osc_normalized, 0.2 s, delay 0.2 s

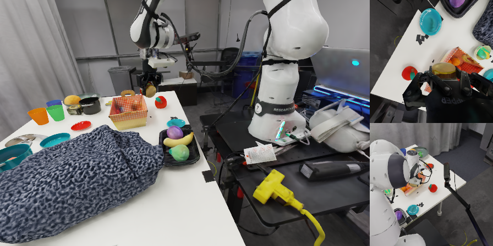R 439 -370 157, 12 0 -99, 78 62 9, 69. Camera 412 474 418, -16 -86 -48, -98 20 -3

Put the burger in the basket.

[0.096, -0.077, 0.045, 0.004, -0.019, -0.020, 0.37]
